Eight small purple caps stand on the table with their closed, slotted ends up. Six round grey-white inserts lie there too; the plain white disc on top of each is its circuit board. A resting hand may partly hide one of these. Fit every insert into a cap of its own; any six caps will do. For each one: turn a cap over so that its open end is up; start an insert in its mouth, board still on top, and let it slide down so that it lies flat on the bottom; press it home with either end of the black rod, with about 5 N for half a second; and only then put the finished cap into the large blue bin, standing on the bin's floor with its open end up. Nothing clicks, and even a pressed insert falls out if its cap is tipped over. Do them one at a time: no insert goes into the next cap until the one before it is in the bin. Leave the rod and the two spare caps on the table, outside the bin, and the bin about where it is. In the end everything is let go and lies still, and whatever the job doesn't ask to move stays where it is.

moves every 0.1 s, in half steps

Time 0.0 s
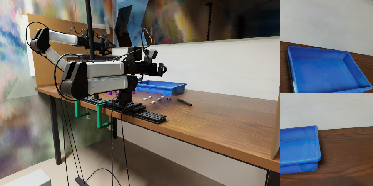C511 R528513483571507570570504429098 L451485566590517540543461419098

L504510487499500504500
L509520475497500508500
L515534458496498517495
L514538450497496523495
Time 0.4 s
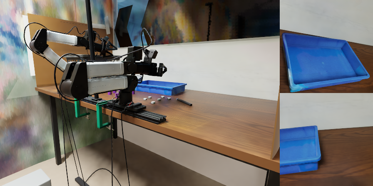C511 R528513483571507570570504429098 L453489561590524536543460419095

L512536450500492528490
L509532457500488530490
L506516469500484532490
L507498479500482532490
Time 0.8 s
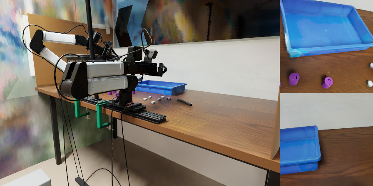C511 R528513483571507570570504429098 L455502548582549531550468420079

L508484487500482532490
L509482489500484534490
L509478493498486532490
L511474495498486532491
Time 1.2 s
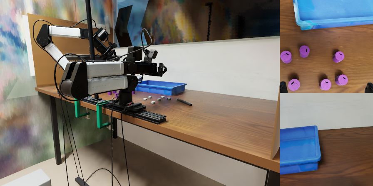C511 R528513483571507570570504429098 L455506543562572531560481422064

L514472496496488531495
L516474496496490529500
L516474496495492525500
L515476494495494525500
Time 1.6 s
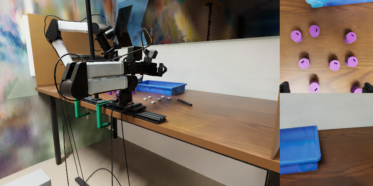C511 R528513483571507570570504429098 L454507541544585528565491425061

L515478494497494521500
L517480494498494516500
L517480492499496510500
L517482492501496506500
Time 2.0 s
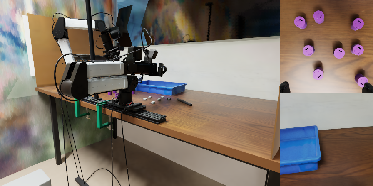C511 R528513483571507570570504429098 L454508539528593525567500426061

L516480496
L514478500
L512476502503498494500
L510476503503498494500
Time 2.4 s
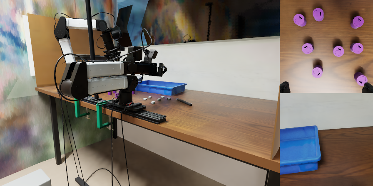C511 R528513483571507570570504429098 L455508538526593525568500427061

L510478503503498496500
L510478503503498496500
L508484503503500496500
L504492501
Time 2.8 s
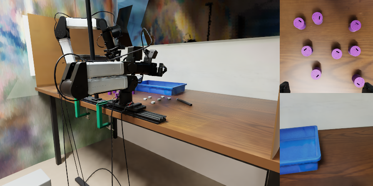C511 R528513483571507570570504429098 L456505539528593526568500427061

L502496502
L502496500
hold
hold
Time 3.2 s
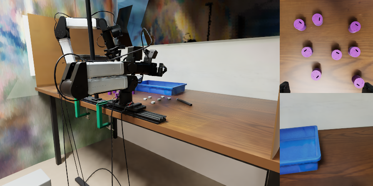C511 R528513483571507570570504429098 L456505539528592526568500427061

hold
L507516495500506500500
L513532492500514500500
L522558485500524500500
L518586480501532506500
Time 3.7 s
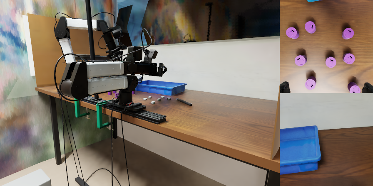C511 R528513483571507570570504429098 L461508539534590526564498423061

L517596472499540508500
L514598470499544510500
L514600470499550510495
L514604468497554510495
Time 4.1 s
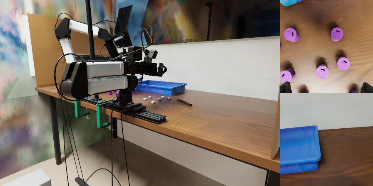C511 R528513483571507570570504429098 L467520536540589521548499412058

L510600468498558512494
L506596469498560512500
L503586473499562510500
L497578476499564508500
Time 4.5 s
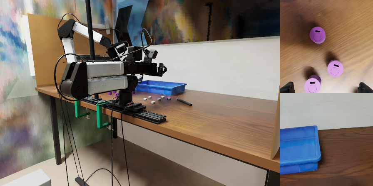C511 R528513483571507570570504429098 L471531533543589513526501403053

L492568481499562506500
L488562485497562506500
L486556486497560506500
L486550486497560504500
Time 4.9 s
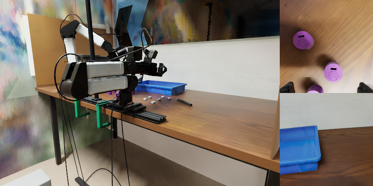C511 R528513483571507570570504429098 L473537533544590502498503400053

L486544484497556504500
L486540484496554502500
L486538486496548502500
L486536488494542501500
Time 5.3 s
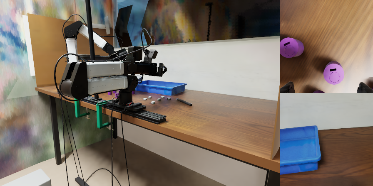C511 R528513483571507570570504429098 L474541532542590492473504404053

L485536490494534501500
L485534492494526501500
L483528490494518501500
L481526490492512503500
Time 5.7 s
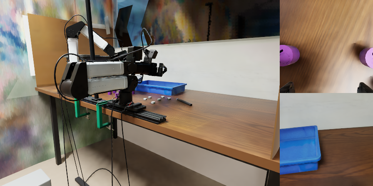C511 R528513483571507570570504429098 L475544532542590487460505408053

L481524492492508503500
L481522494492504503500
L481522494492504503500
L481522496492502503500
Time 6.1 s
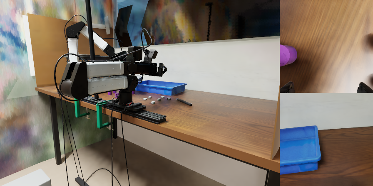C511 R528513483571507570570504429098 L474545532541590486459504409053

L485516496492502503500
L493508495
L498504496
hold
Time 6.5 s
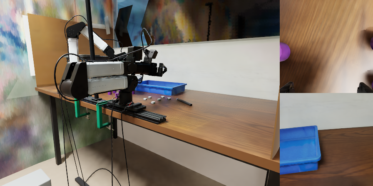C511 R528513483571507570570504429098 L472546531540590483458501409053

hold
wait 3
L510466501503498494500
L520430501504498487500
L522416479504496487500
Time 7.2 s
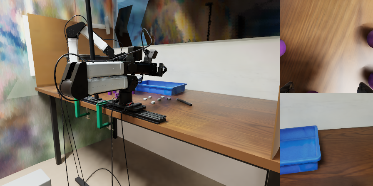C511 R528513483571507570570504429098 L471545531538591482458500409053

L533402460506492483500
L531422442504488485500
L522448437501482490500
L515468446501476494500
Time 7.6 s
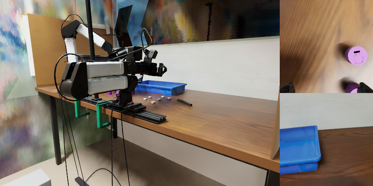C511 R528513483571507570570504429098 L473539521541590483460501408053

L512476454501474494500
L508484465499472494500
L502494469500470496500
L497500476500472498500
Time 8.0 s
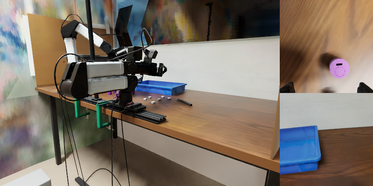C511 R528513483571507570570504429098 L474540515543589486468500405053

L496502482500472498500
L499498492502478498500
L497500494502480498500
L499500494502484498500
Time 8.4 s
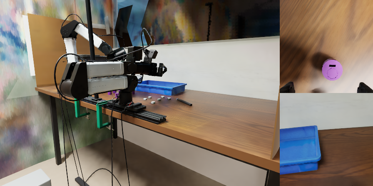C511 R528513483571507570570504429098 L473542512543590489478499402053

L497504492502486500500
L499504494502486498500
L501508494502488498500
L500512496504490500500
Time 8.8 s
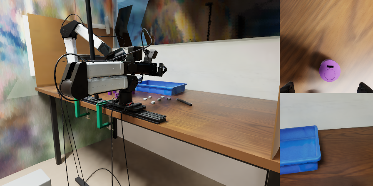C511 R528513483571507570570504429098 L473543511544589490483498401053

L500512496504492500500
L498510496504494500500
L498504498504496500500
hold
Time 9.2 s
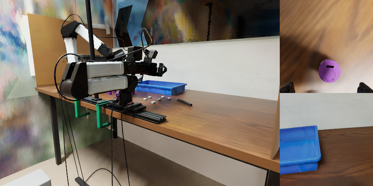C511 R528513483571507570570504429098 L473545511544589491485498401053

hold
hold
hold
hold
hold
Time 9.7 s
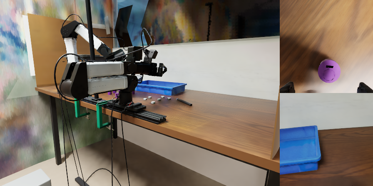C511 R528513483571507570570504429098 L473545511544589493486499401053

hold
hold
hold
L505512495
